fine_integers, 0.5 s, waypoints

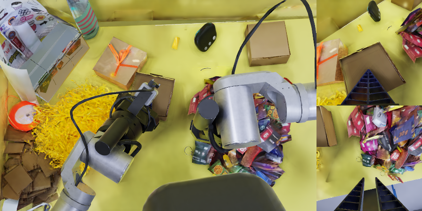R 239 -124 159, 0 0 -100, -35 -94 0, 25. L 392 11 65, 59 -47 -66, -69 -71 -10, 0. Camera 146 26 1122, 20 -3 -98, -15 -99 0
23872,-12383,15892,-30905,5517,-14,2513,39238,1087,6530,24553,-10601,11703,0

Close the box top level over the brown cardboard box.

23886,-12364,15902,-30905,5521,-18,2600,38674,2141,9579,24743,-10569,11598,4000
